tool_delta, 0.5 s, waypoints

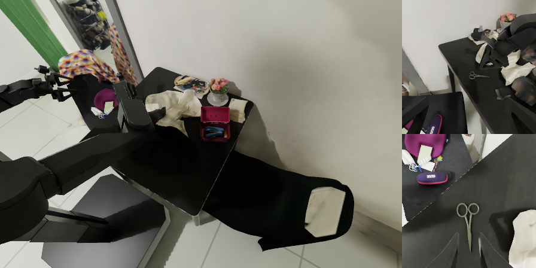R -406 735 706, -18 85 50, 93 -1 36, 23. L -620 597 642, 80 34 49, 52 0 -85, 92. Camera 805, 0 85 52, 100 0 0

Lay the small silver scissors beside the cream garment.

R521501443501503500501 L500500500500500500501
